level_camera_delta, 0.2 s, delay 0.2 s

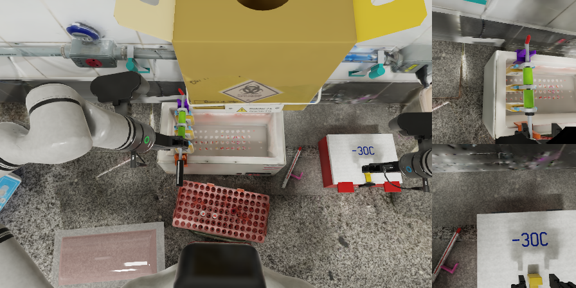R 432 722 146, 0 99 14, 100 0 1, 39. L -96 612 180, 30 94 17, 95 -30 -1, 39. Camera 845, 0 96 29, 100 0 0

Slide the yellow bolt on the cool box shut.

R501520499500500500499 L500500500500500500501
